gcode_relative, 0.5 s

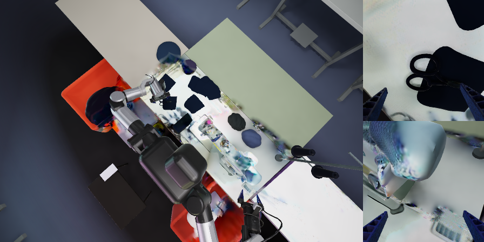R 246 -509 193, 71 40 -57, 49 -87 -1, 103. L 243 446 50, 1 0 -100, 94 -35 1, 103. Camera 116 51 1334, 10 11 -99, 74 -67 0

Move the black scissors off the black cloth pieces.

T2 G91 G1 X0.3 Y1.0 Z-4.9 A0.1 B0.4 C26.2 S103.4
